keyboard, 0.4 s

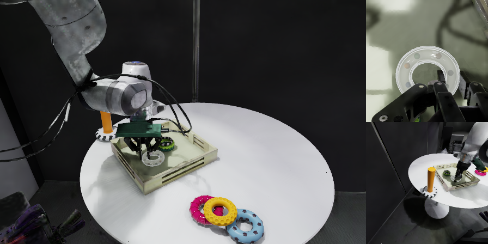R -141 528 691, 0 100 0, -100 0 1, 24. Camera 548, 0 49 87, 100 1 0

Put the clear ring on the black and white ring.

> d3 r35 w6 x23
